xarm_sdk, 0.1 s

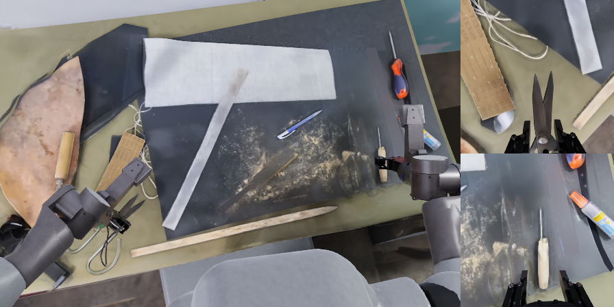R 281 -413 93, 33 -7 -94, -23 -97 0, 43. L 280 264 90, 2 -8 -100, -78 -62 3, 33. Camera 108 28 1301, 22 -5 -97, -21 -98 0
right.set_servo_cartesian([280.9, -413.1, 93.0, -179.8, -19.7, -13.1])
right.set_gripper_position(515)
left.set_servo_cartesian([280.0, 263.8, 90.2, 178.0, -4.4, -51.6])
left.set_gripper_position(394)

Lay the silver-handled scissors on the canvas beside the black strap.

right.set_servo_cartesian([285.1, -416.1, 81.9, -180.0, -19.7, -13.1])
right.set_gripper_position(511)
left.set_servo_cartesian([279.9, 264.8, 83.6, 178.1, -4.3, -51.4])
left.set_gripper_position(142)
